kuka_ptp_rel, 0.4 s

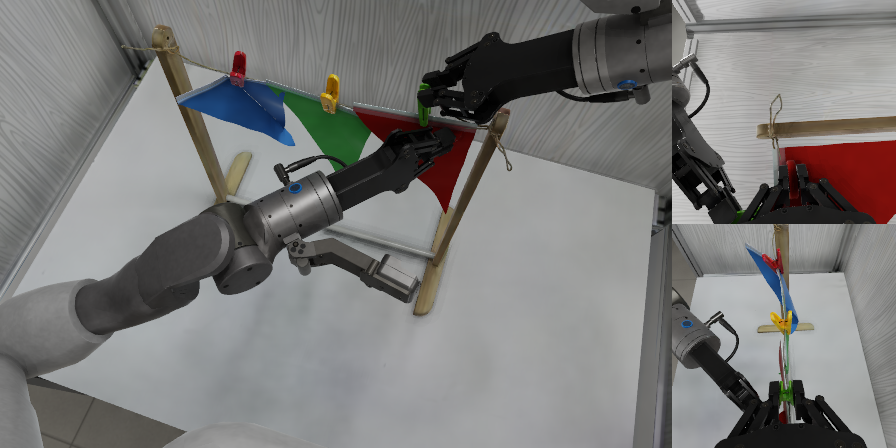R joints 119 32 -110 -75 82 25 58, 470 35 489, -1 80 -60, 100 2 0, 13. L joints -24 44 38 -129 38 13 -19, 458 5 428, 72 -69 4, 0 -5 -100, 8. Camera 134 23 897, 38 13 -92, 31 -95 0

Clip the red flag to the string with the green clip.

R: PTP_REL {A1 -0.50, A2 0.43, A3 -0.23, A4 -0.59, A5 -0.23, A6 -0.55, A7 -0.43}
R: GRIP(8.9)
L: PTP_REL {A1 0.78, A2 -0.73, A3 -0.90, A4 0.00, A5 0.58, A6 -0.55, A7 -0.67}
L: GRIP(0.0)
